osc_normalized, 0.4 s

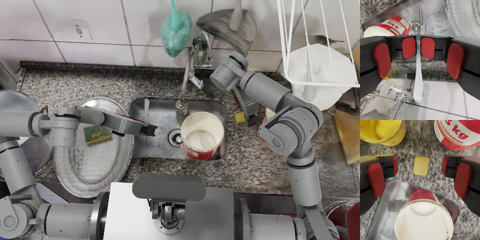R 534 -273 78, 13 -22 -97, -92 -39 -3, 106. L 410 135 133, 32 -37 -87, 42 88 -22, 2. Camera -129 -34 1334, 43 2 -90, 6 -100 0

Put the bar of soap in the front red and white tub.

[-0.006, 0.006, -0.006, 0.033, 0.024, -0.029, -0.99, 0.000, 0.000, 0.000, 0.000, 0.000, 0.000, 1.00]
